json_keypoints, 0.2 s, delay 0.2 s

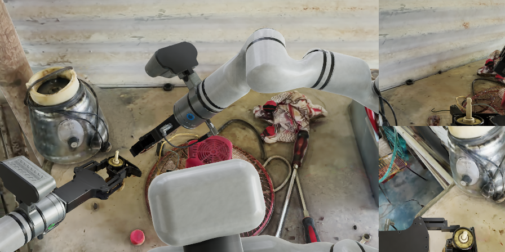R 349 76 189, 20 59 -78, 66 -67 -34, 31. L 348 145 126, 67 -66 -34, -70 -71 -1, 43. Camera -149 60 812, 65 -10 -75, -15 -99 0
{"right": {"points": [325.4, 5.1, 282.8, 332.2, 93.2, 197.7, 365.7, 59.2, 180.3]}, "left": {"points": [267.3, 224.7, 167.4, 325.2, 122.9, 126.3, 370.0, 168.0, 126.7]}}

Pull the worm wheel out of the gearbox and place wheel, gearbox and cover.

{"right": {"points": [339.9, 44.7, 257.5, 348.4, 131.7, 172.2, 378.8, 101.0, 156.3]}, "left": {"points": [267.3, 224.8, 167.3, 340.6, 138.4, 126.4, 354.6, 152.6, 126.5]}}
